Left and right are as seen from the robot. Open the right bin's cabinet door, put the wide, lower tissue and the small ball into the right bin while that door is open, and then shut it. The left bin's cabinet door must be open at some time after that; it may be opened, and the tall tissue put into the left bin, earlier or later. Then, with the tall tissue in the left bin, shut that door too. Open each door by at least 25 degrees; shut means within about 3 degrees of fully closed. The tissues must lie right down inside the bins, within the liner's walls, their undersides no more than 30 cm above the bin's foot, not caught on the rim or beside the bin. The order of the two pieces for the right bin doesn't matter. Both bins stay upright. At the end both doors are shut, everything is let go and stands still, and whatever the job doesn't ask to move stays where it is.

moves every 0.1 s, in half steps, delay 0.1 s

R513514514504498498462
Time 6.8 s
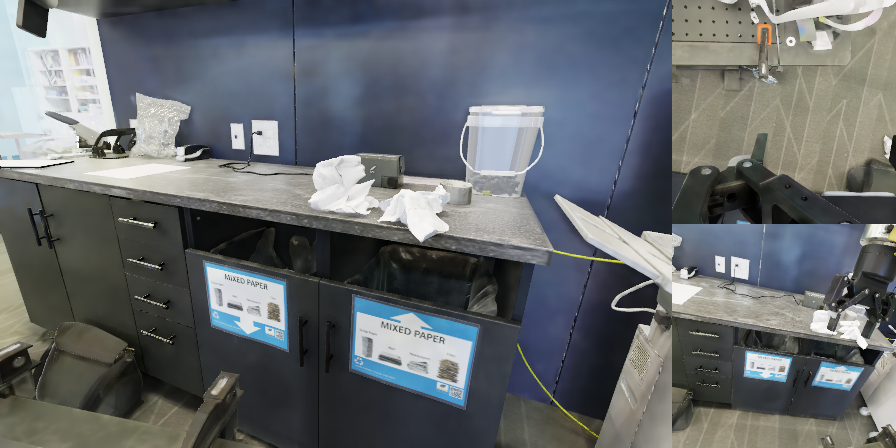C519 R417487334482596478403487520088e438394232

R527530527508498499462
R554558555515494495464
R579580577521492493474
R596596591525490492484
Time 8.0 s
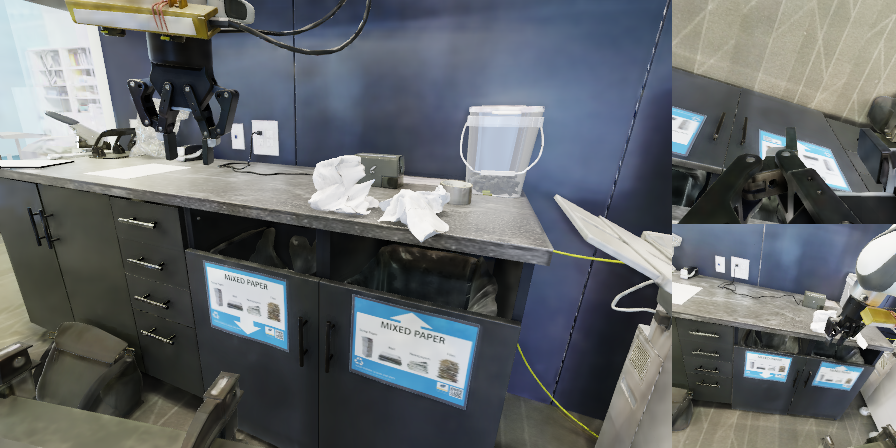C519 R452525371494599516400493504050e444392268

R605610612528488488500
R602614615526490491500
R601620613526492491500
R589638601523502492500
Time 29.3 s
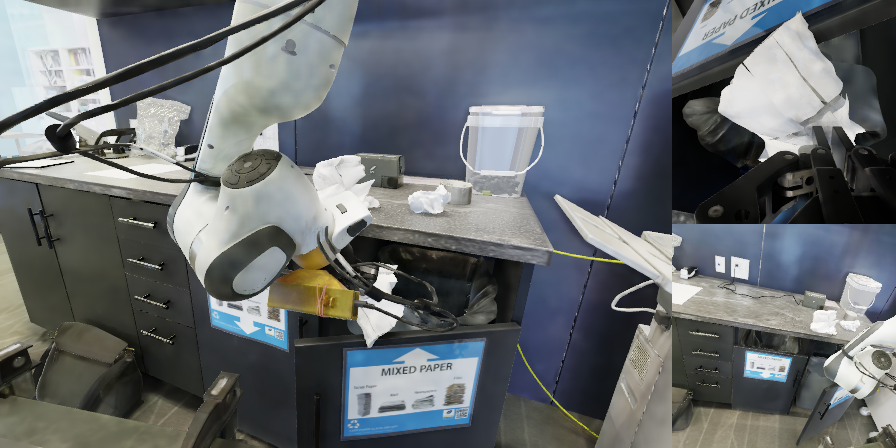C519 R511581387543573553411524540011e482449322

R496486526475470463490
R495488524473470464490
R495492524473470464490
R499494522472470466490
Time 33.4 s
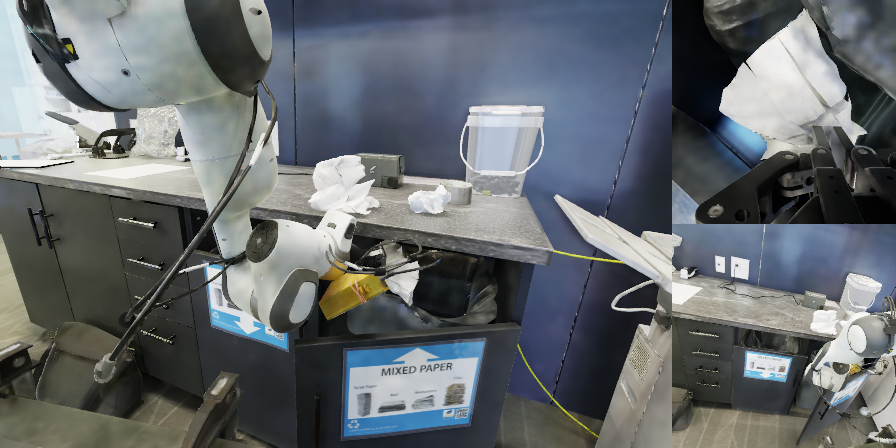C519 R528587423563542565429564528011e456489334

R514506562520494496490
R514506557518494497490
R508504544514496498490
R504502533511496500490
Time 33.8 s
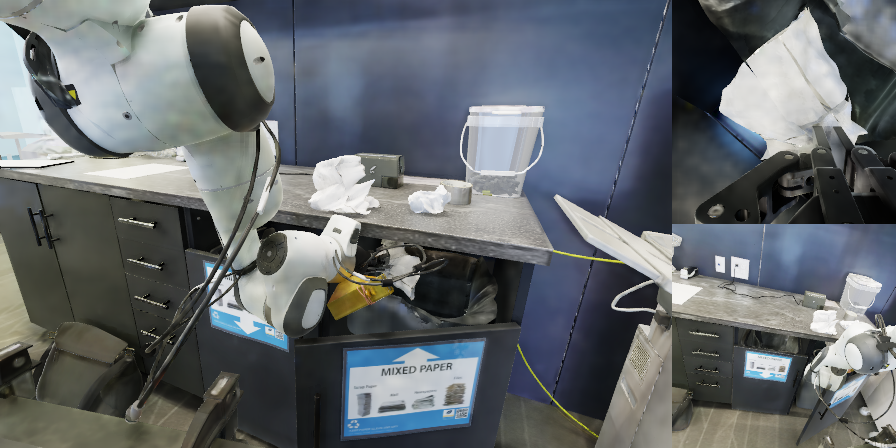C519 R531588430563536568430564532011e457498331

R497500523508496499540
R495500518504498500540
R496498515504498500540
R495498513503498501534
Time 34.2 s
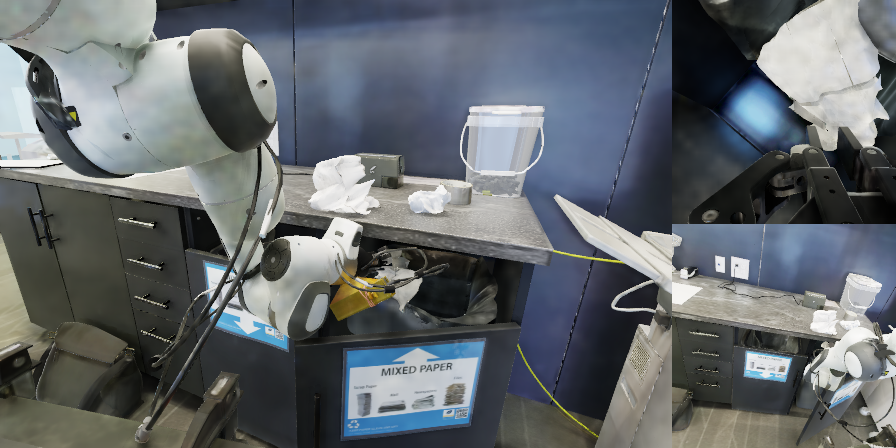C519 R531588431563535569430563533029e457502330

R494500511503498501525
R494500507500498500516
R494502502500498500507
R496502500
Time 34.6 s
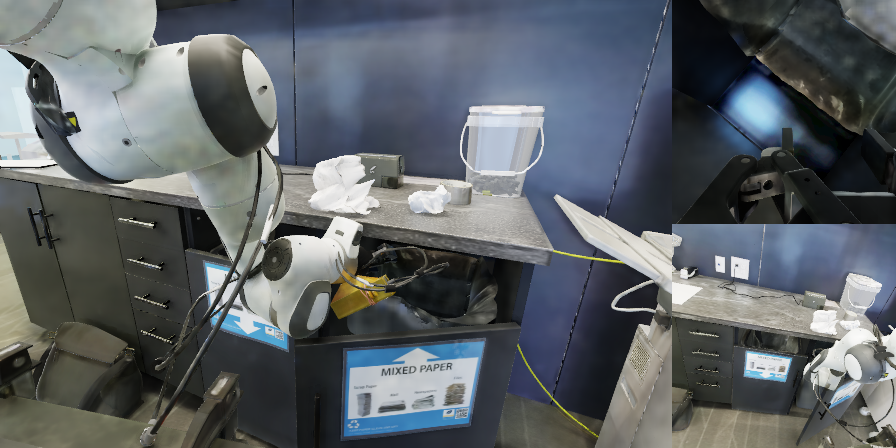C519 R531588432563534570430563532055e457503330

R496502500
hold
hold
hold
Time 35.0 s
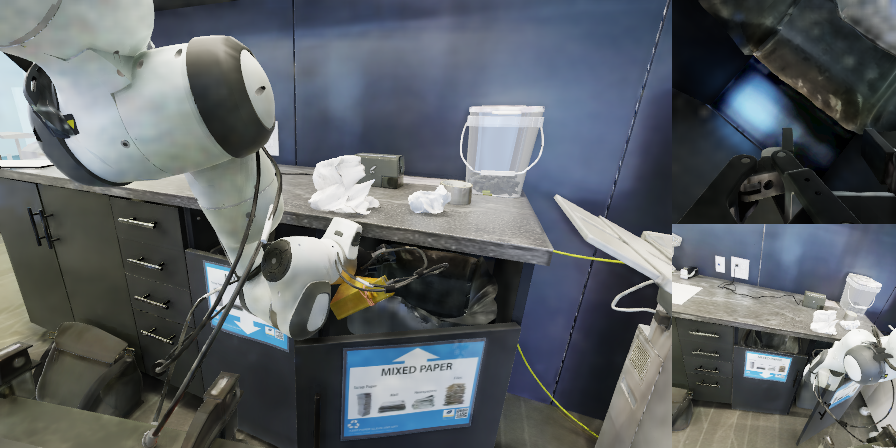C519 R530588432562534571429563532055e457503330

hold
hold
hold
hold
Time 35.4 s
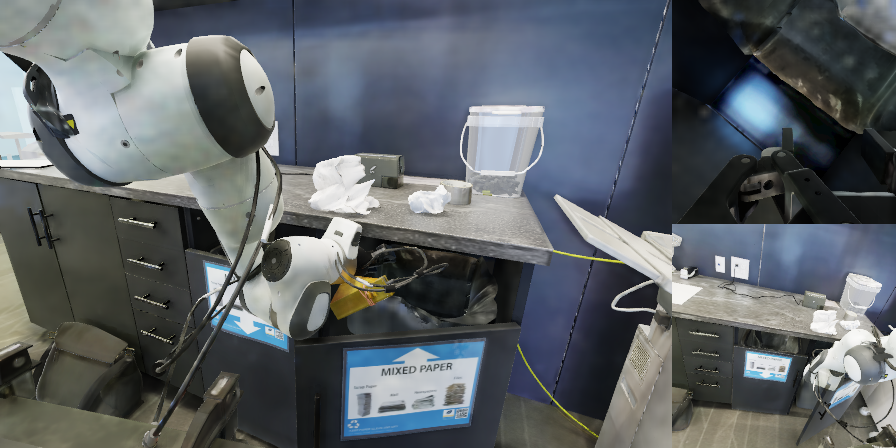C519 R530589432562534570429563532055e457502330

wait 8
R495498489495500504500
R490498478492500506500
R484498468486500508500
R479494461482502510500
R473494453479502511500
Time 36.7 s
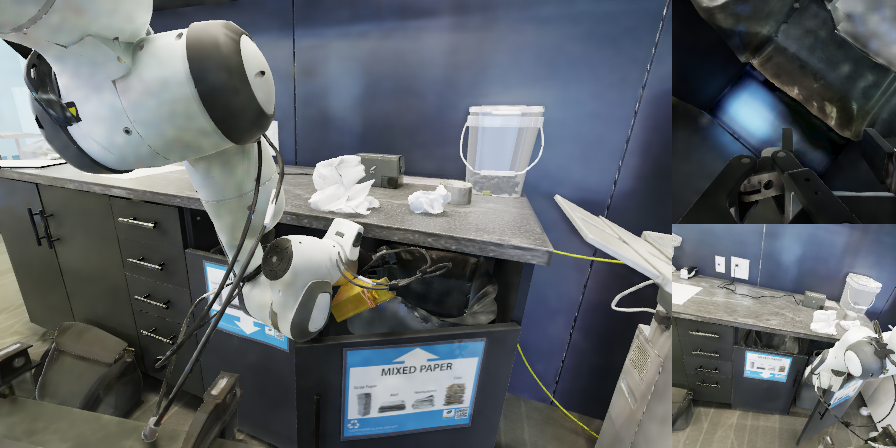C519 R530590428562540568428563529055e457496332

R467492449478502514500
R460494439478500520500
R456496430480500528500
R457492416485500541500e534360507
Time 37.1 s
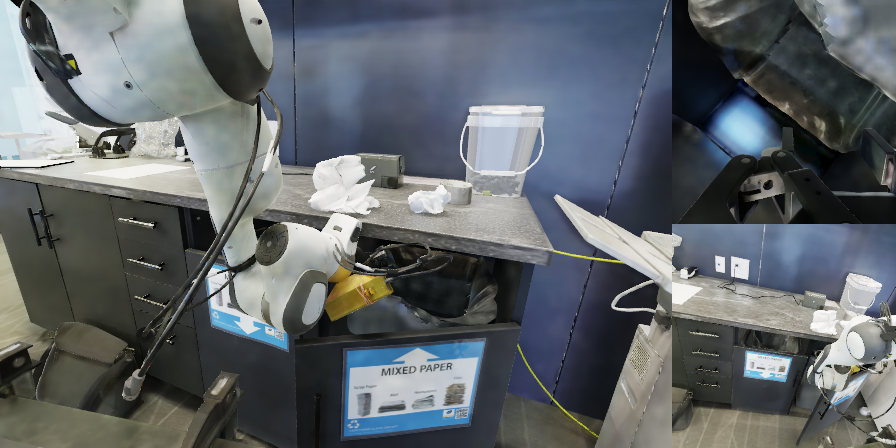C519 R526590422559548565424560524055e457485334

R460486406492504551500e562350493
R478456398479510553533
R492428397465514550533
R503392407453514547531
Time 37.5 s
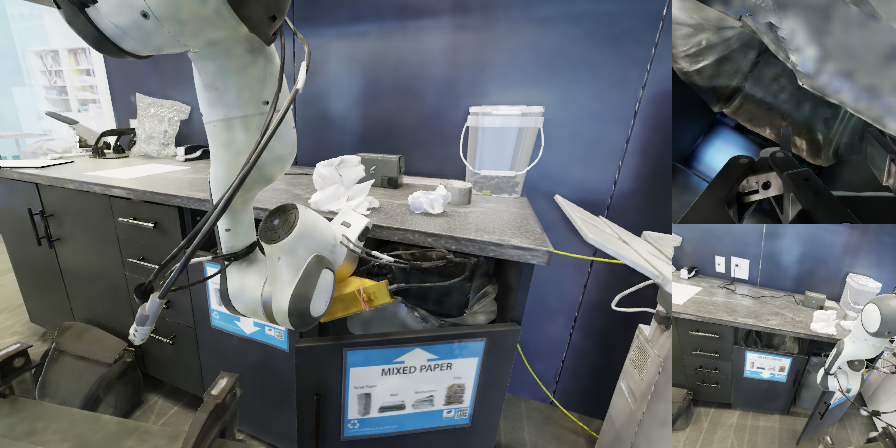C519 R525590409549565558413544524066e462466333

R505364415446510545522
R514344426442496542513
R528334433442482538500
R551328452452462534500
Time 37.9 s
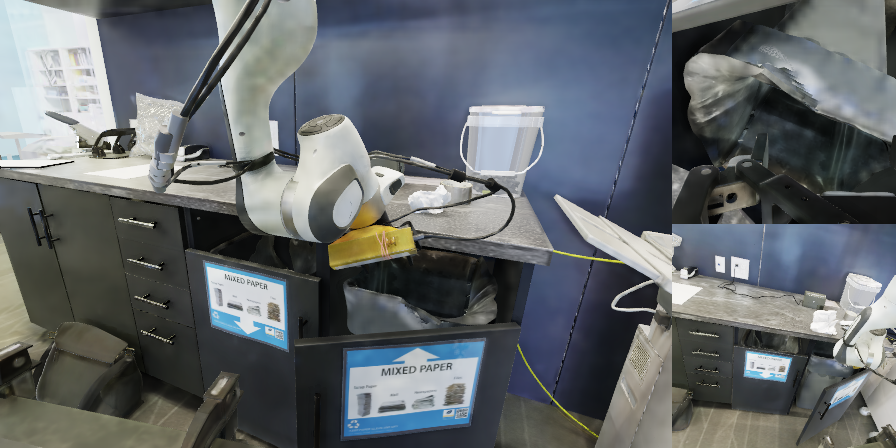C519 R530572400534587535406530517088e467437323

R571330472459448531500
R588338508475436528500
R603346542489428524500
R612370587508426518500
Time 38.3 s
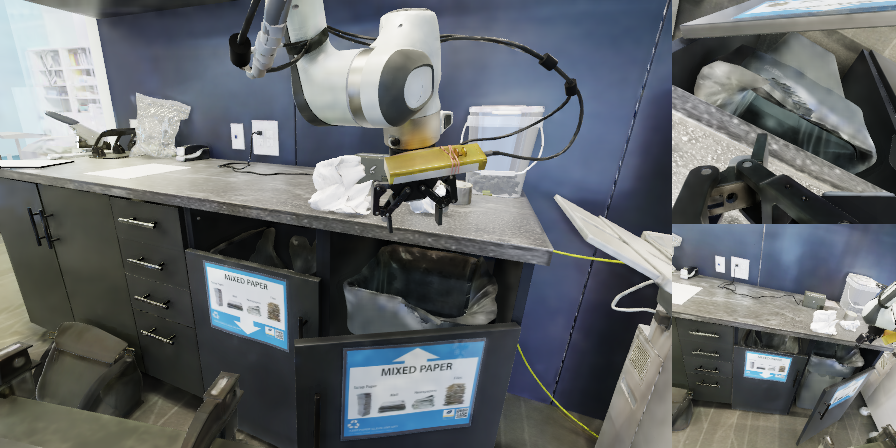C519 R543546396509597523402513484088e479420306

R616392618523426514500
R610422640535432511500
R609446651543438510500
R596468635540452507500
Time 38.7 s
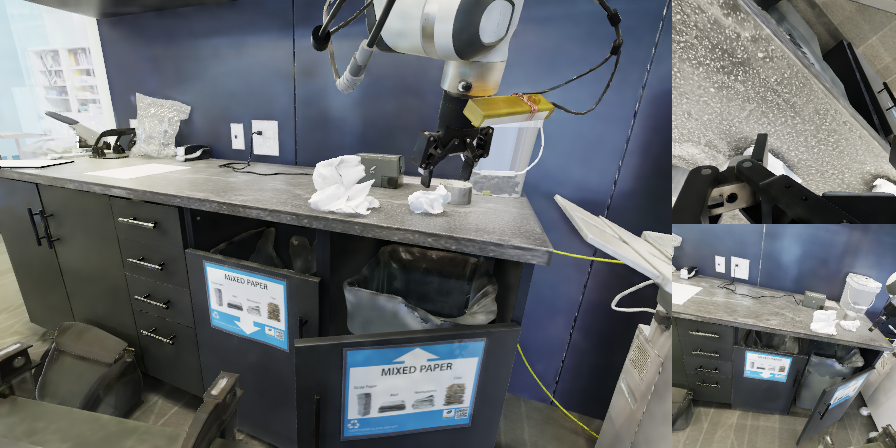C519 R555532410494594534412511454088e490426301

R585478616535464506500
R563486584526478504500
R545488559520488502500
R531486541515492500500
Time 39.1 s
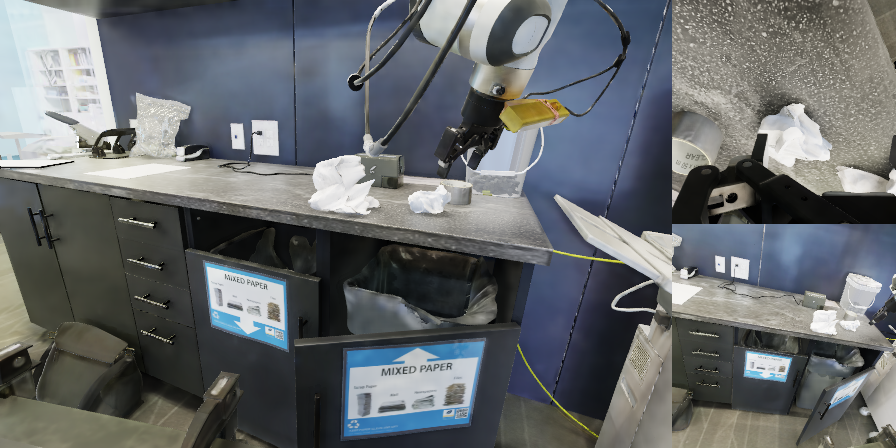C519 R561532418488591541417513447088e497435303

R524484531513494501500
R521482524511496500500
R522482521509496500500
R522486515509498500500
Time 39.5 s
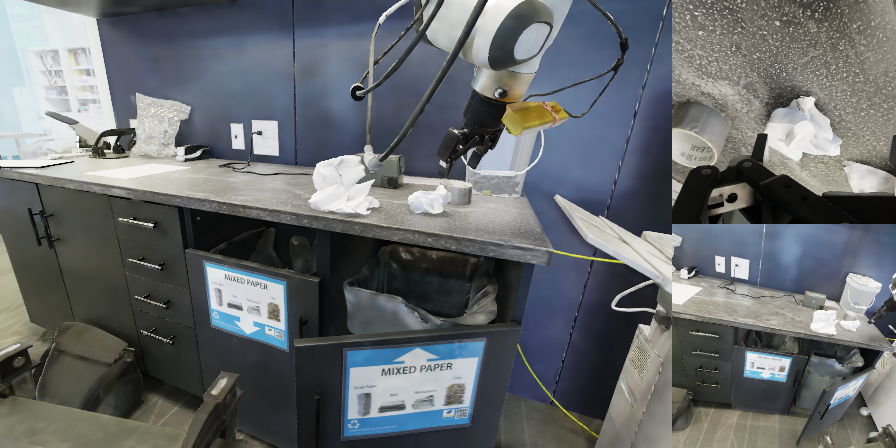C519 R563531421487589543418514445088e499439304

R517490510506498499500
R511494506
R503498503
R497498503
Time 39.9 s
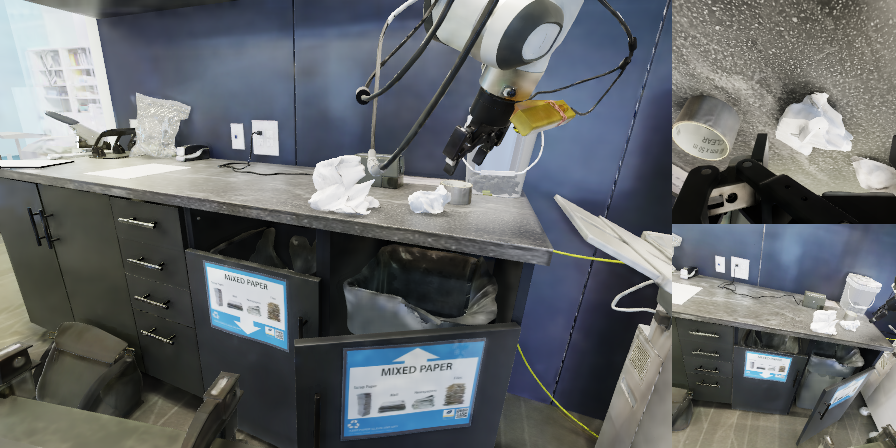C519 R565530422487588545418516445088e500440304

R496500502
hold
hold
hold
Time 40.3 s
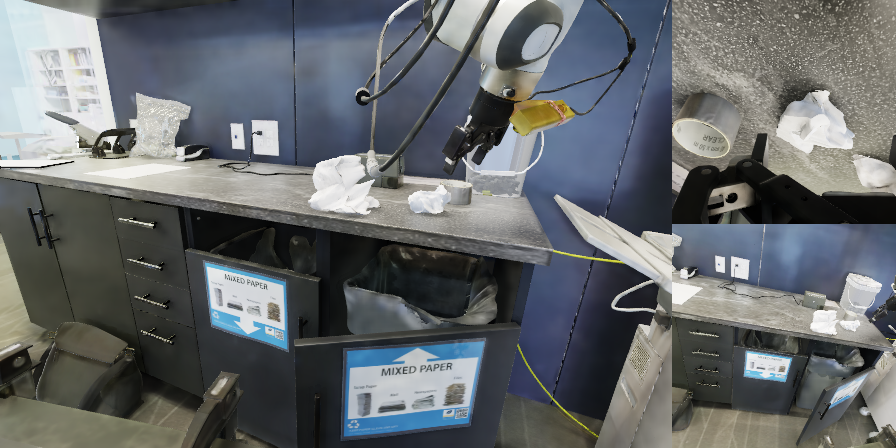C519 R565530422487588546418516445088e499441304

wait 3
R495512509496496491500
R493522518494492481500
R490538533490486472500
R493550544491482465500
R499564548493486468500
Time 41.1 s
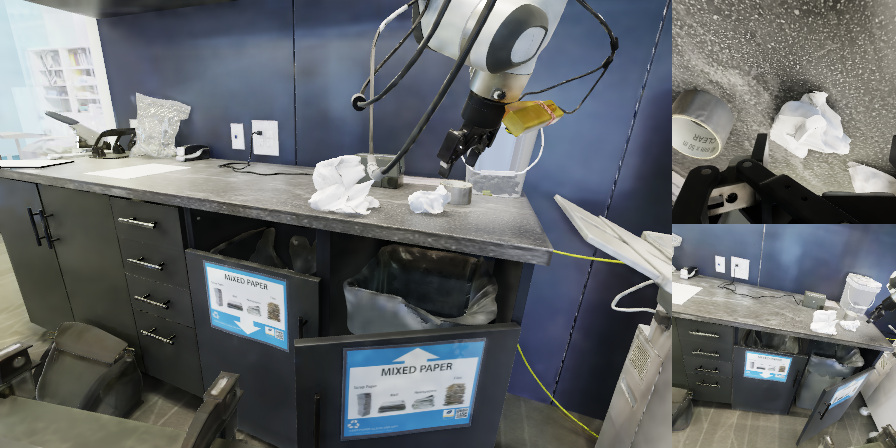C519 R561534426492591540424521438088e497443308

R508574549496490476500
R517578545499496483500
R525580542502500488500
R529568537503502492500
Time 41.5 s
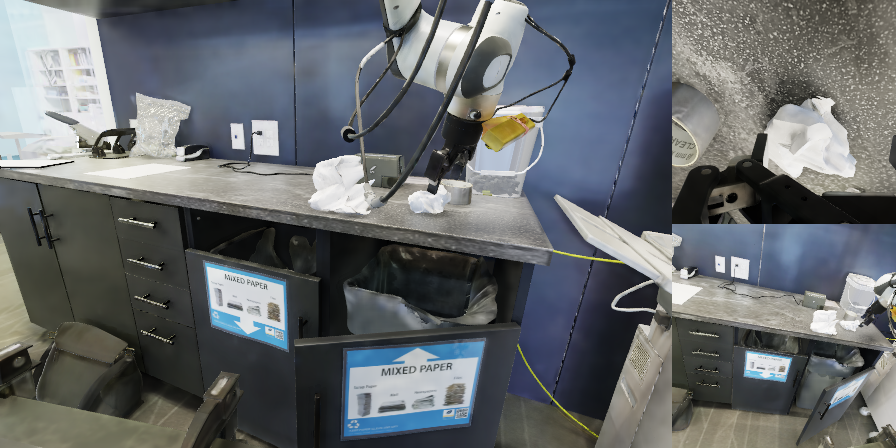C519 R559545431496593538428523434088e495451313

R528554534505502491500
R526532526503502492500
R521514519503502492500
R520502515503502492500
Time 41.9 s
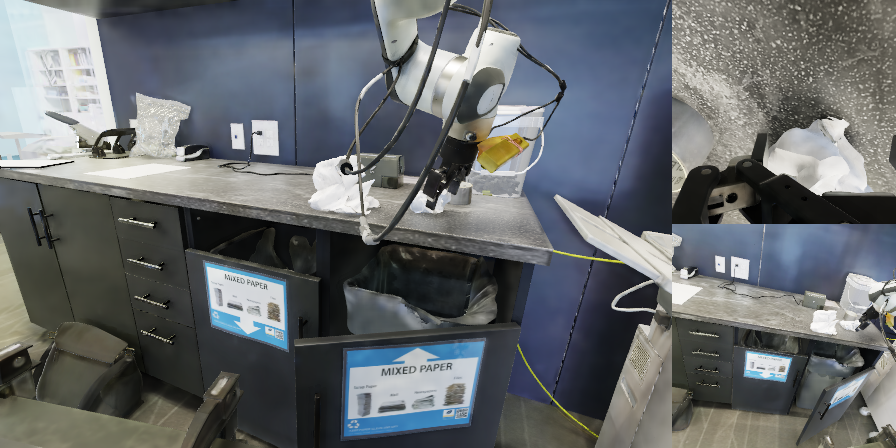C519 R560551434496592539428524435088e496458315

R517498510501502493500
R516500506502502495460
R515502504500502496460
R512504503500502496460
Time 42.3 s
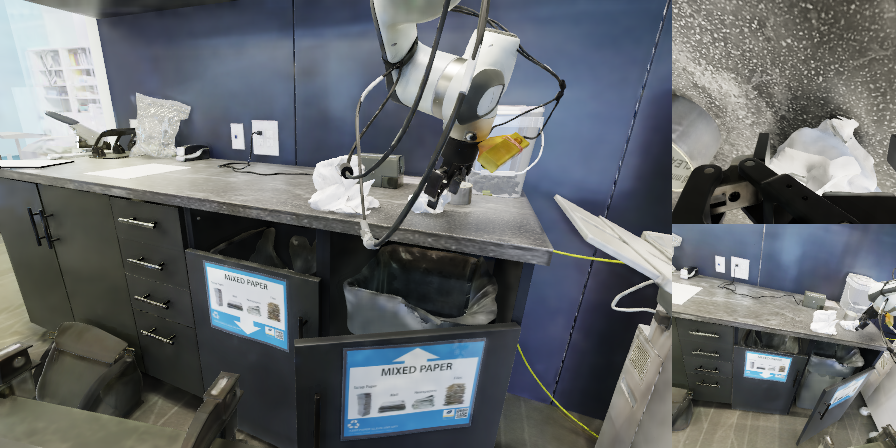C519 R562551434498592539429526435071e496460316

R508504503501502497460
R503502503501502497460
R502500504502502499460
R501498502500502500460
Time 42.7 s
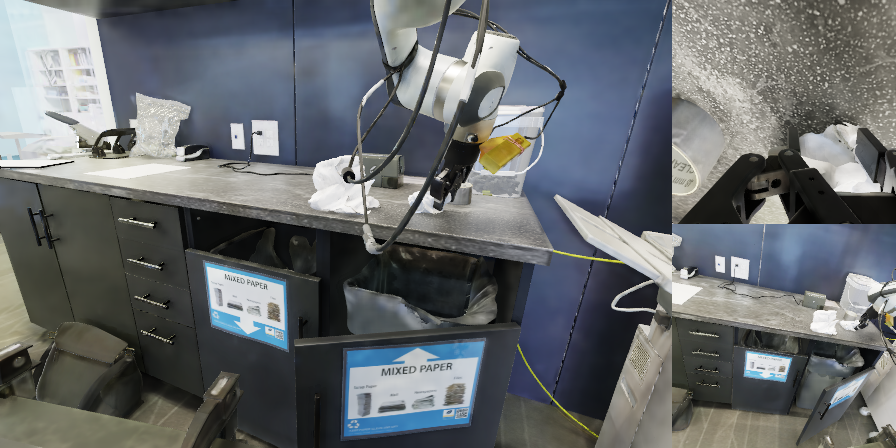C519 R562551435499592539429527435040e496460316

R500498500500502500460
R500500500500502500460
R499500498500502500460
hold
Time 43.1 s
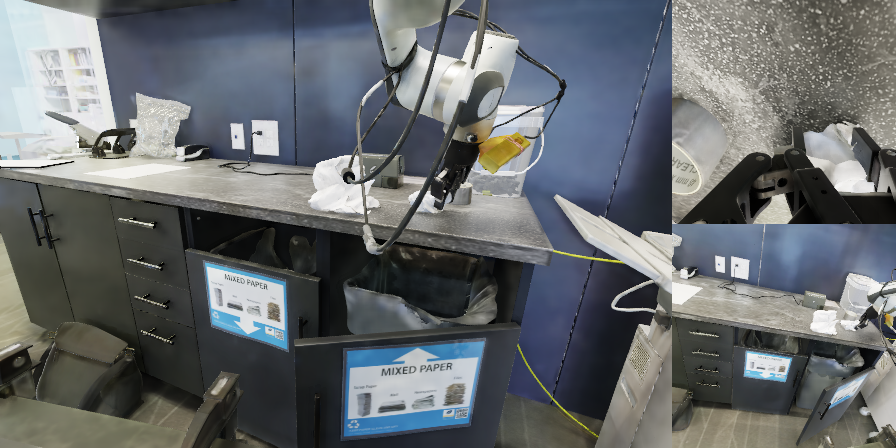C519 R563551435499592539428527436040e495461316

hold
hold
hold
hold
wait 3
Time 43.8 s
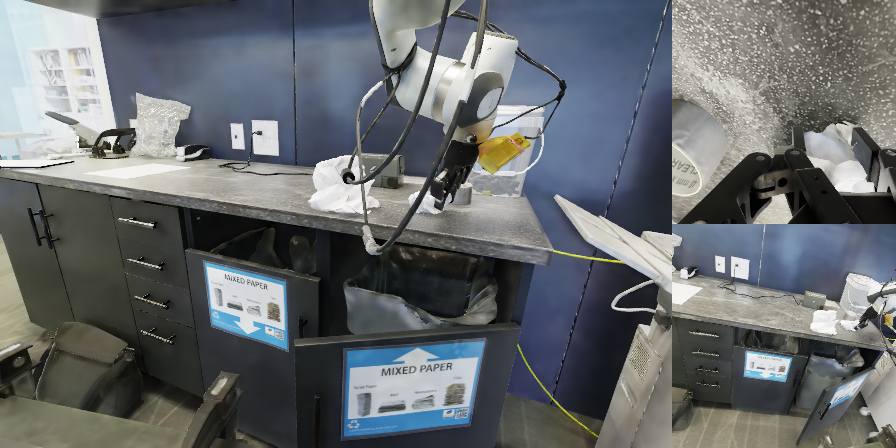C519 R563551435500592540428527436040e495460316

hold
R499496498
R499496498
R499496498
R499496498
R499496498
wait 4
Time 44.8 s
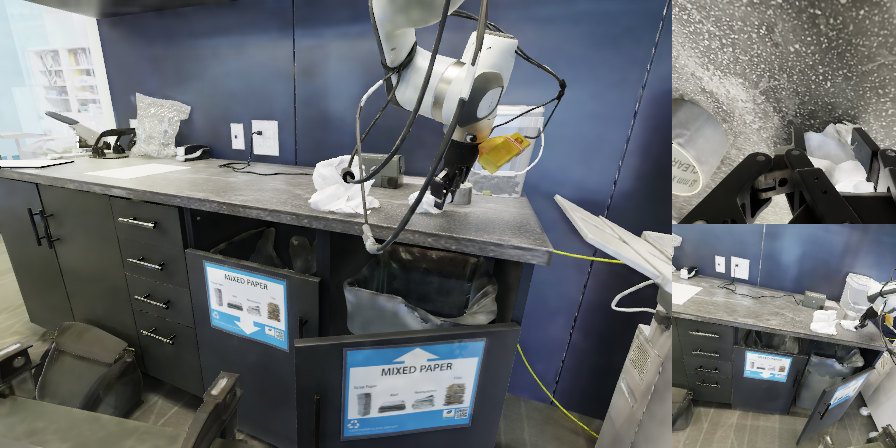C519 R563551435500592539428527436040e495460316

hold
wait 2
R493478488
R486456478
R467440460501512502490
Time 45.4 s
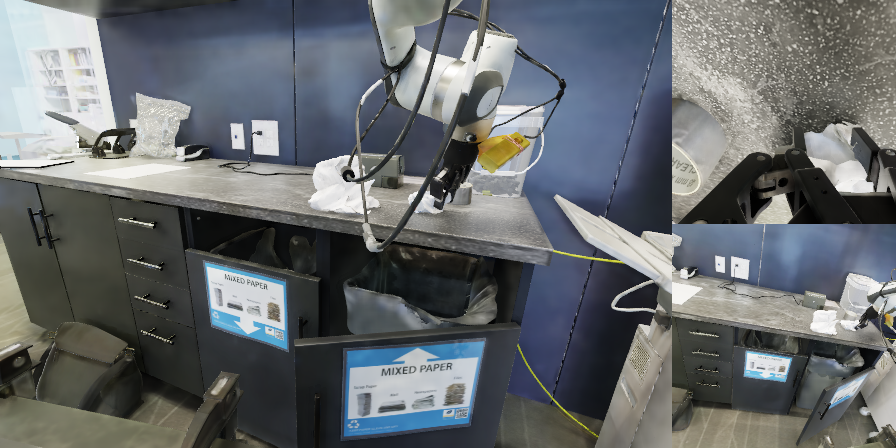C519 R562550434500592539428527436040e495456315

R450434445501522502490
R423442429502538504490
R402450414502548504490
R382456398502558504490
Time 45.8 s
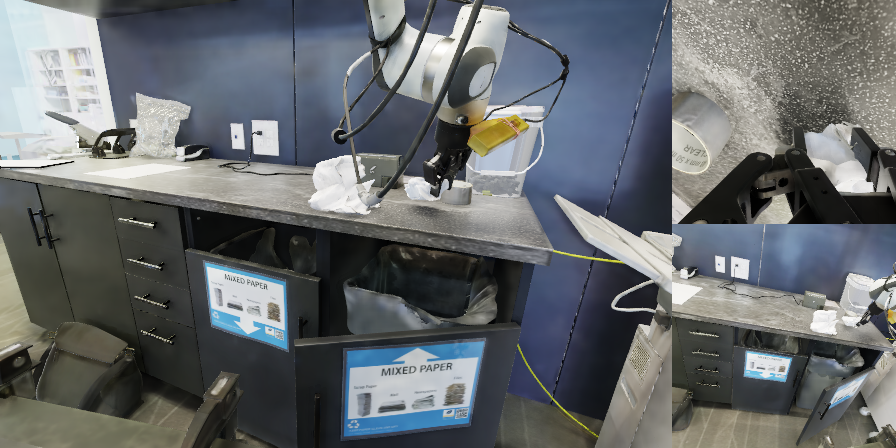C519 R556540430506591541419528449039e490440312

R366462386500566504490
R356476373503570507490
R353484367509570507490
R360500362521568504490
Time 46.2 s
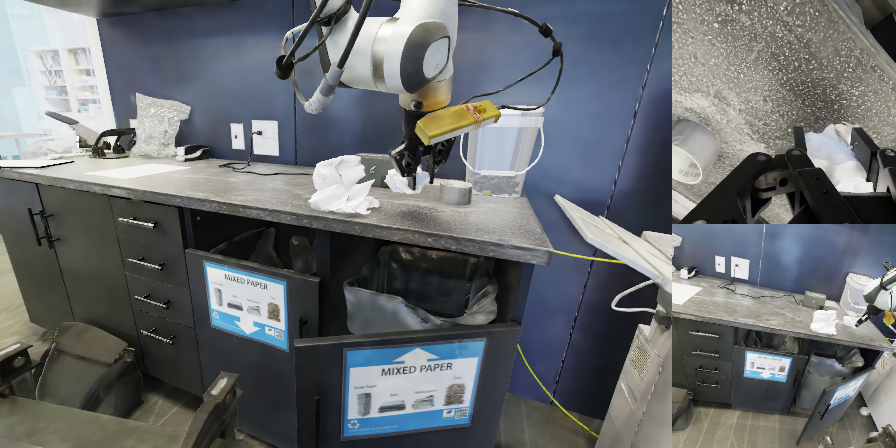C519 R539537416518591538406527479039e476421308

R368516361531566502490
R376540364539560499490
R385558369542554497490
R402586390540546498490
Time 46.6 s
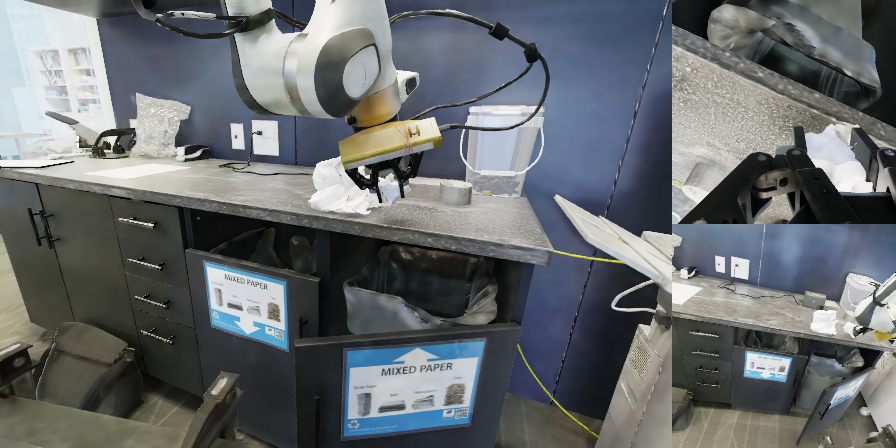C519 R521542396533583546405528517039e464413307

R416608412540540496490
R444636457532530499490
R464662492526522500490
R485678526520514502490
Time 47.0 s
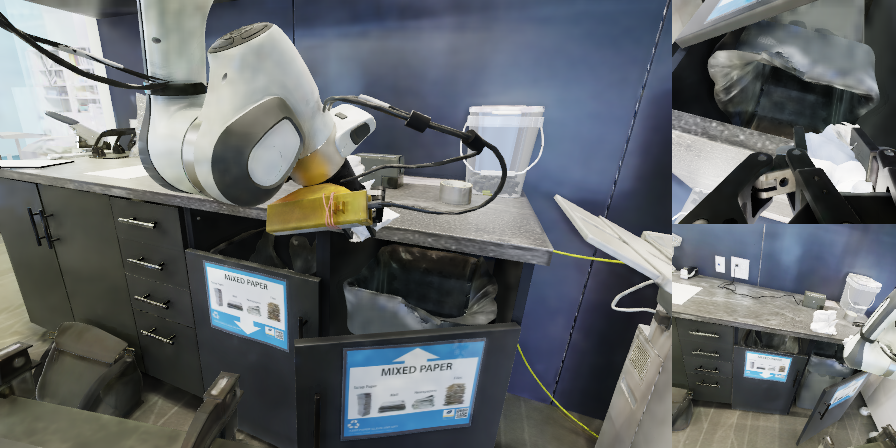C519 R509556381542575552410524538038e464423315

R501686548516510502490
R508684560516506502490e525706587
R509680566515504500490e516706572
R507652560515502500490
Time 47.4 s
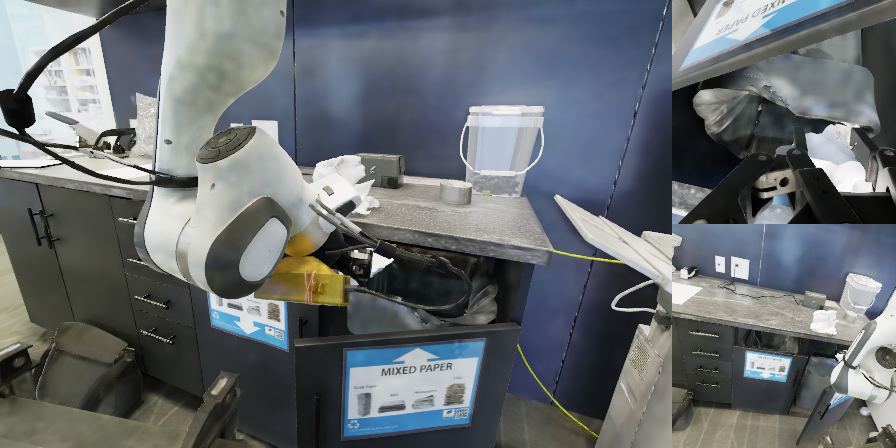C519 R509582382543573553412519544038e468446328

R502624556513500499490
R501584548512498497490
R499550542509496496490e487572516
R499528538507496497490e486546513
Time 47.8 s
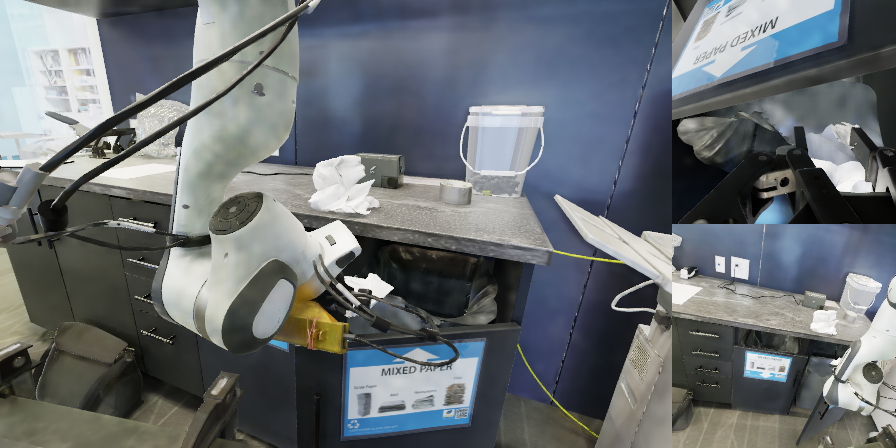C519 R510593385544571554413518546038e469459331

R495520533506496498490
R493516529504496498490
R491518526
R494518520
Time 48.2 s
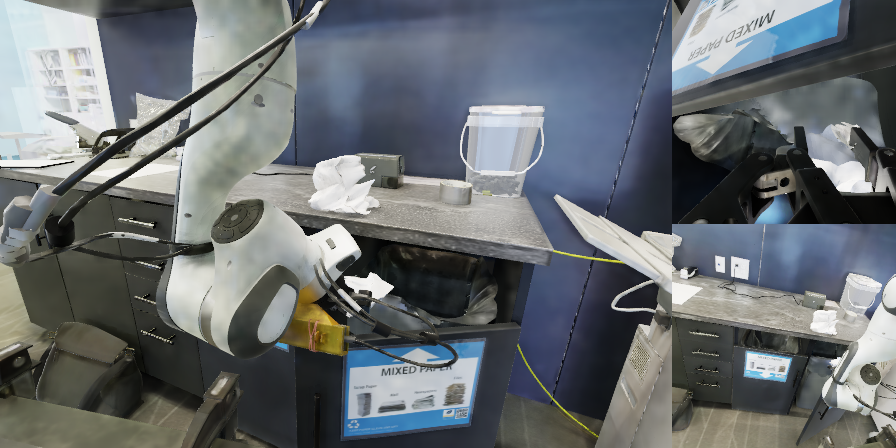C519 R509594388544570556413518545038e468462332

R497516512
R501510506
R502504504
hold
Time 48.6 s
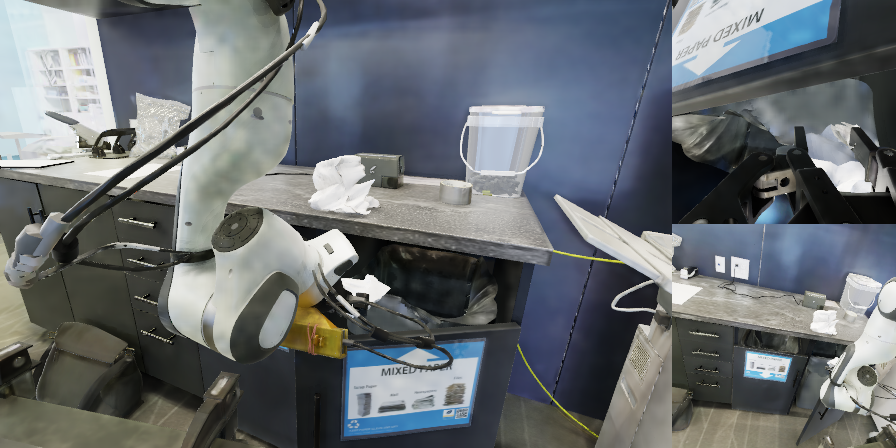C519 R509596389544570557412518545038e467464333

hold
R499496498
R498496496
R498498496
R498498496
R498498496
R498498496
R498498496
R498498496
R498498496
R499496498
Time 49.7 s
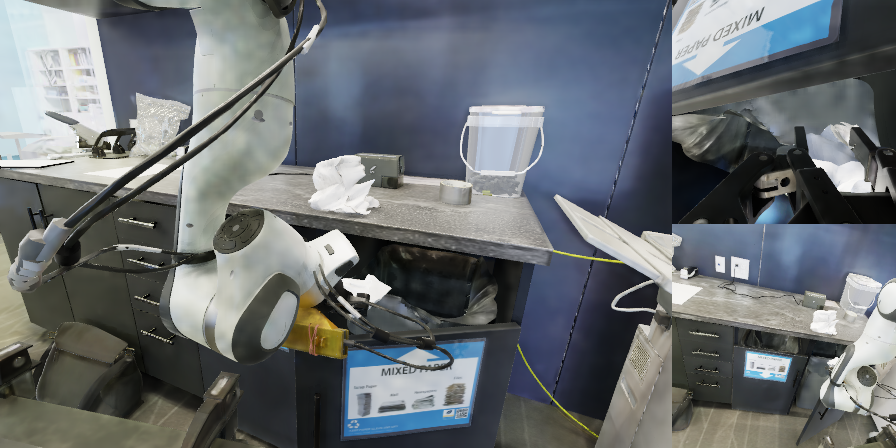C519 R509596389544570557412518545037e467464333

R499496498
R500496500
R500496500
hold
hold
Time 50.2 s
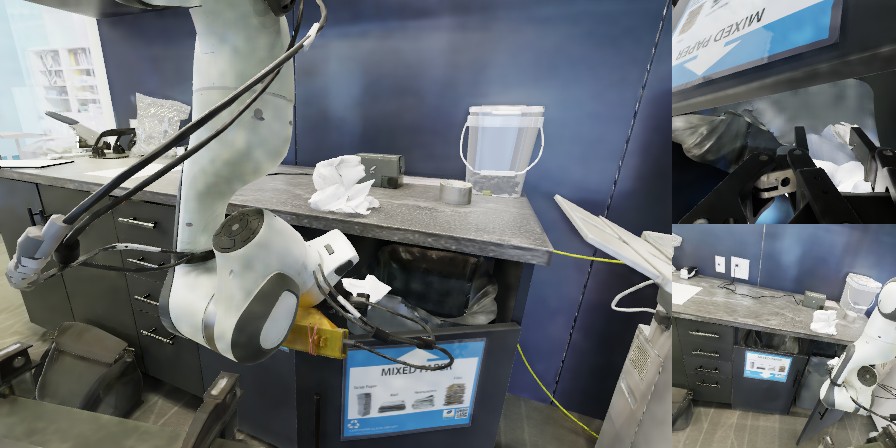C519 R509595389544570557412518545037e467464333

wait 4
R510500522502498499490
R519498544504496498490
R538496582507494497490
R554498610508494494490
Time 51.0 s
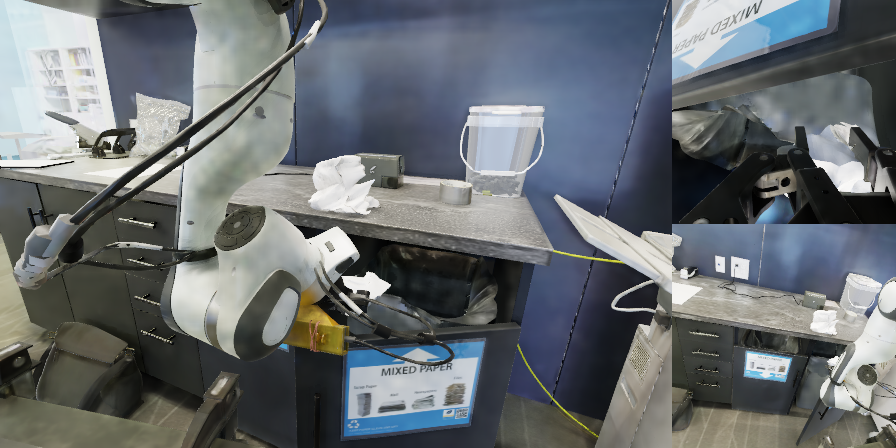C519 R511594395543569559412518543037e468464332

R564502627510492493490e500550504
R568508632511492491490
R561518620513494490490
R549526609515494489490
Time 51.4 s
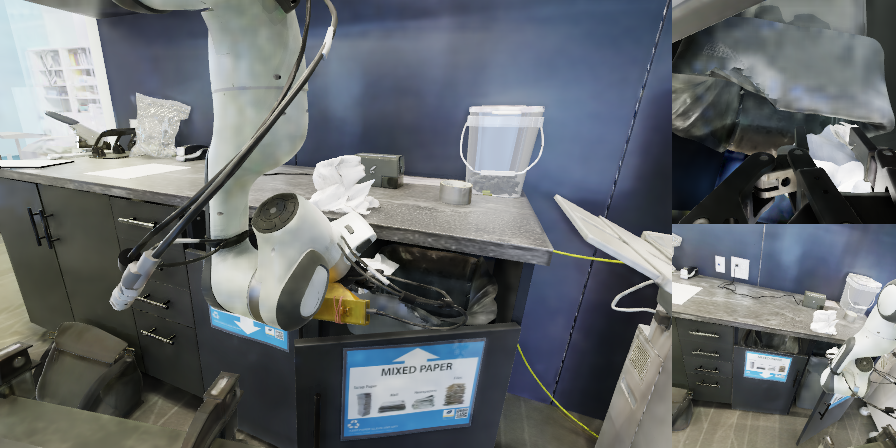C519 R519591410543566562411518542037e468467332

R538530599516496491490
R533532590518496490490
R532530584518496490490
R530530581518498490490
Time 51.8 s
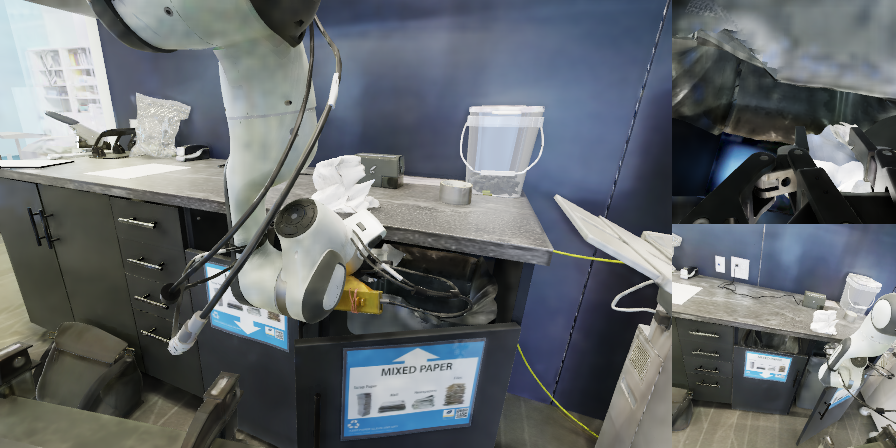C519 R525592423544559568411518542036e469477332

R531528576516498491490
R529526572516500491490
R527524567516500491490
R524522561514500492490
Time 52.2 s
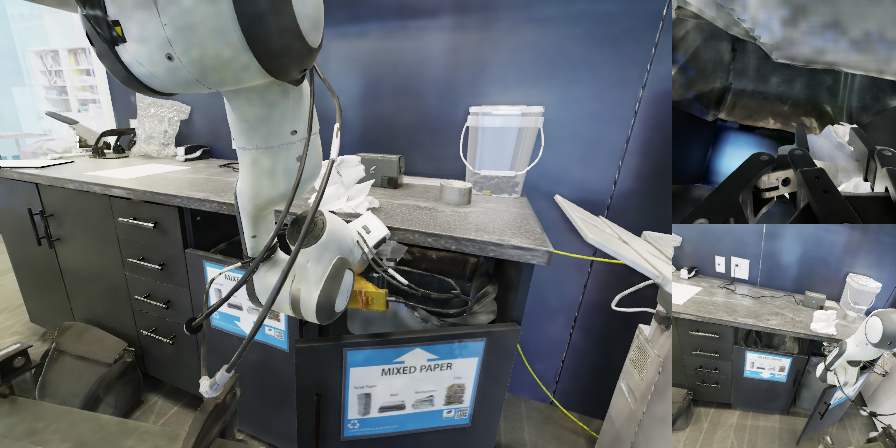C519 R528593431545555571411519542036e469485331

R521522554514500492490
R519522549512500493490
R511520536510500493490
R506520524508500494490
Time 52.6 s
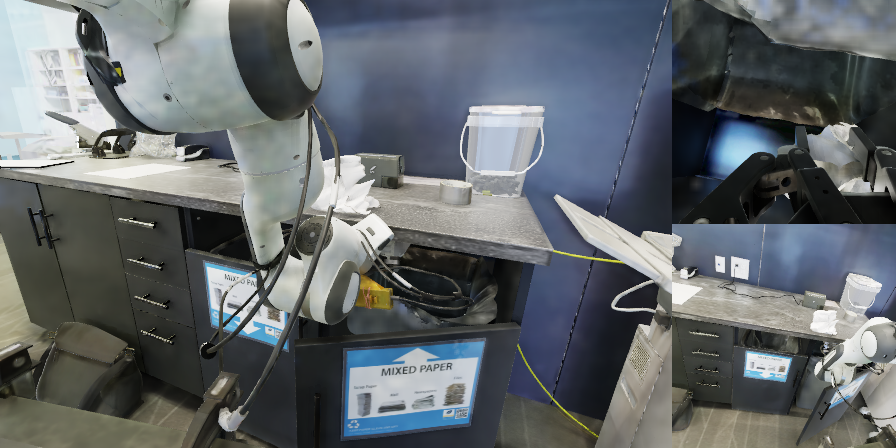C519 R531593437546551573411518542036e469493330

R502518514507500495540
R501516508503502497540
R500516504503502497540
R499514503501502497540
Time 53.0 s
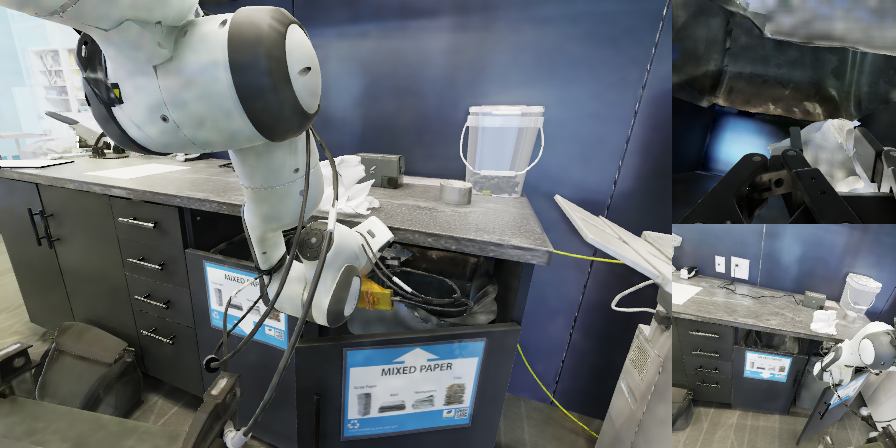C519 R532595438546549574412518543057e468498329

R497510503501500497535
R499504507503498497526
R503496507501500497517
R505492507501500497508
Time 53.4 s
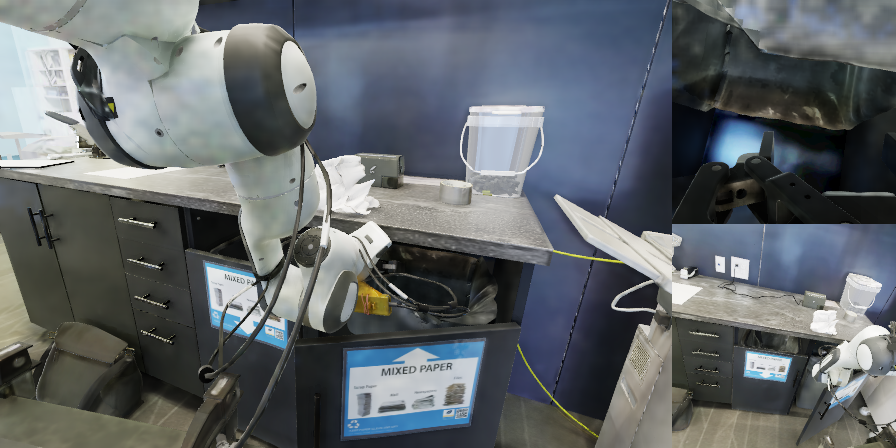C519 R531596439547548574412519543088e467500328

R503494503
R501496502
hold
hold
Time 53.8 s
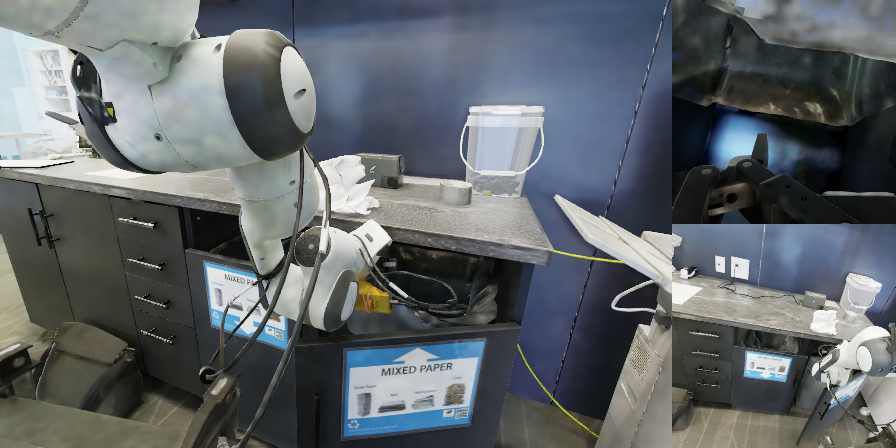C519 R532595439547548574412519543088e467501328

hold
hold
hold
hold
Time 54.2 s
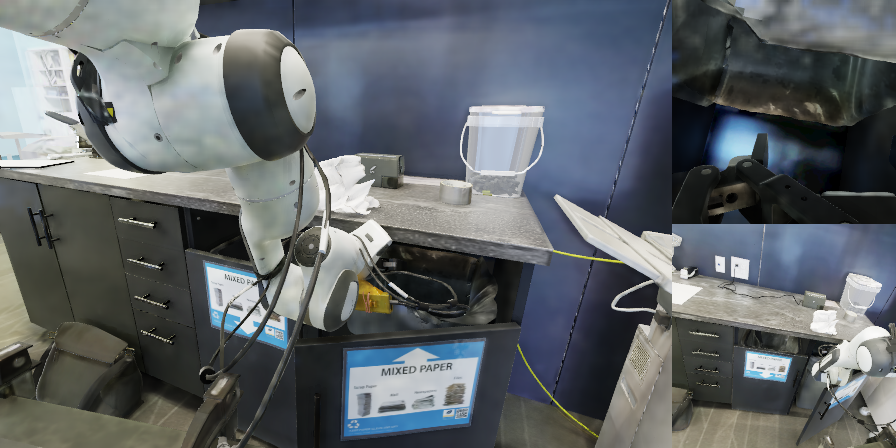C519 R532595439547548574412519543088e467501328

hold
hold
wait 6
R494498487496500502500
R488500472493500503500
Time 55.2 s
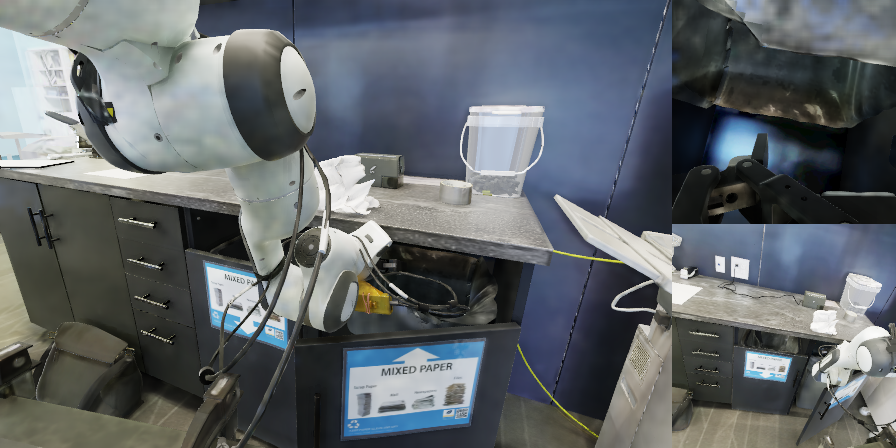C519 R532596438547549573412519543088e467499328

R481500460489500505500
R473496453488500507500
R465492445489498509500
R462490438487498510500
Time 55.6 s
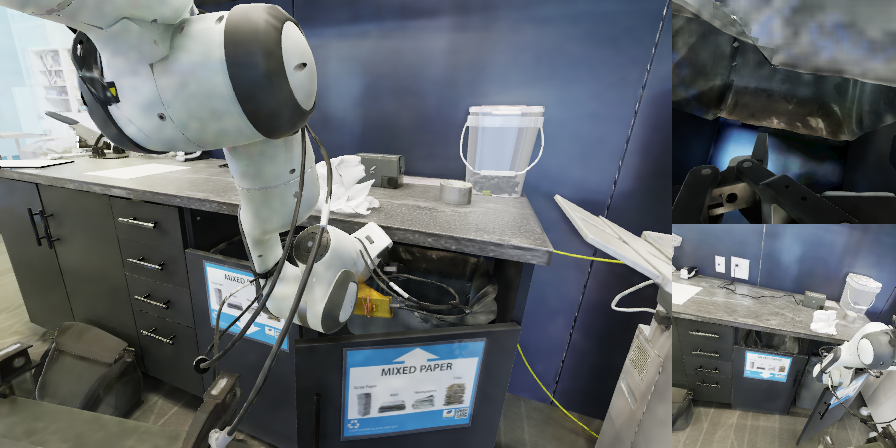C519 R531598433547554570412521543088e467494330

R461486421487500514500
R462482407486502519500
R464474387484504524500
R469466372481506528500
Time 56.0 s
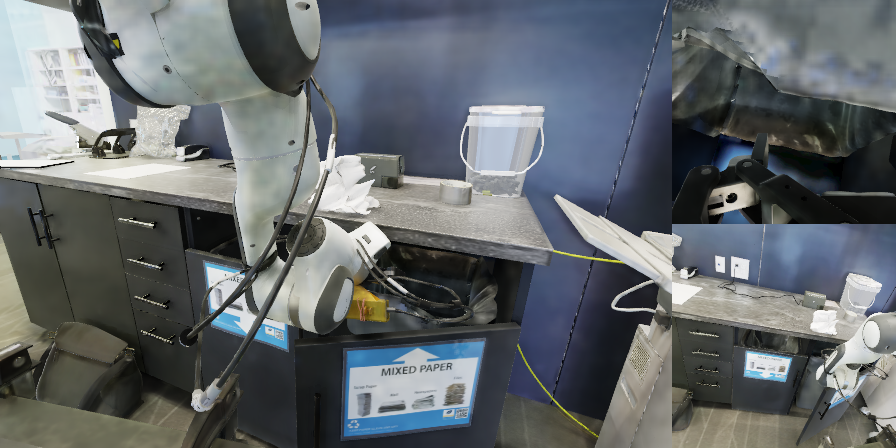C519 R527598422544562565411520542088e469481332

R478460348471508528460
R482458333462510527460
R485460319450512526460
R487462314443514525460
